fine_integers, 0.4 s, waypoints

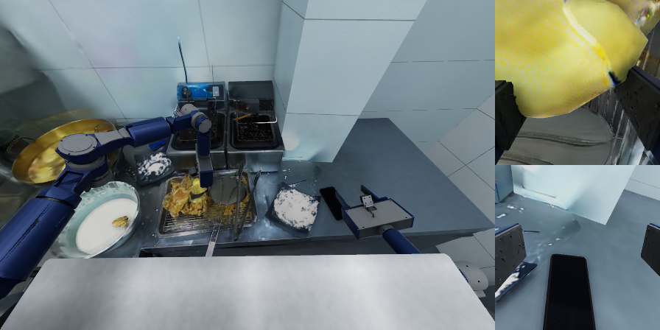R 440 -391 158, 92 2 -39, 13 -96 26, 86. L 525 187 100, -6 19 -98, 96 28 0, 55. Base. Head 0 50. Camera 118 1 713, 64 -1 -77, -1 -100 0
44041,-39054,15807,24767,3817,16449,8600,52452,18672,10038,-17868,-23799,-1713,5508,0,0,0,2,8700

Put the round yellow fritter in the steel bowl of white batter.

44034,-39067,15787,24764,3809,16460,8600,52461,18368,14593,-17874,-23819,-1767,5341,-10,-4,0,-1,8679
